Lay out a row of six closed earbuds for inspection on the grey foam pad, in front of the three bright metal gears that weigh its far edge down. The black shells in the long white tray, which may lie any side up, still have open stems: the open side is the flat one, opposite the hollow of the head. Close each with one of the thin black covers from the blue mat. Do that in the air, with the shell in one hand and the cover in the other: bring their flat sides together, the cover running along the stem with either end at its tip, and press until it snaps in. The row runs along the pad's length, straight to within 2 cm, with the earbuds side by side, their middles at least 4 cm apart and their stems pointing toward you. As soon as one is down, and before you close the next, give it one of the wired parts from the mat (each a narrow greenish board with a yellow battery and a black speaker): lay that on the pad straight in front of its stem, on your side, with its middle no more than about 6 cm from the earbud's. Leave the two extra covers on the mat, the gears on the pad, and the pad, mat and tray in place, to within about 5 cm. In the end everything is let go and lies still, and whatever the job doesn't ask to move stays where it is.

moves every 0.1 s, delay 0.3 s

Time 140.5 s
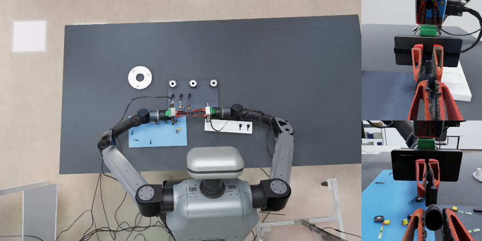C582 R517848307400501496496498600013 L514844305600500505505499400005

L500495503
L500496502
L500497501
hold
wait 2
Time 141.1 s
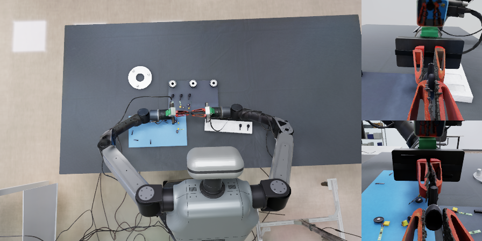C582 R517848307400500496496498600013 L514844305600500505505500400005

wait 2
R499499500 L500499500
L501499501
R498499500 L502499501
R497499500 L503500500
R496499500 L504500500
R496499500 L505500500
